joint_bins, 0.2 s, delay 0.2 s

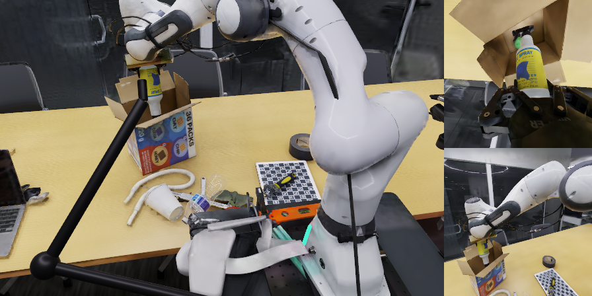R joints 28 50 9 -69 -32 135 46, 719 436 350, 40 -2 -92, -8 100 -6, 66. Camera -510 338 922, 79 -11 -60, -13 -99 0

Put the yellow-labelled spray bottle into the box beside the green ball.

130 137 124 129 126 138 133 75
